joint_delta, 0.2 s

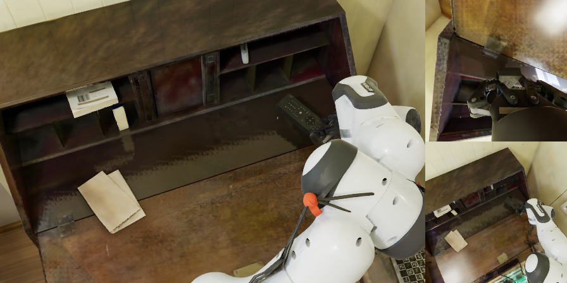R joints -78 41 32 -104 40 145 -116, 525 -449 53, 62 28 -73, -46 89 -5, 58. Camera -158 84 1198, 53 -17 -83, -32 -95 -1

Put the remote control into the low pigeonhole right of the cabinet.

R530438512410542591562460
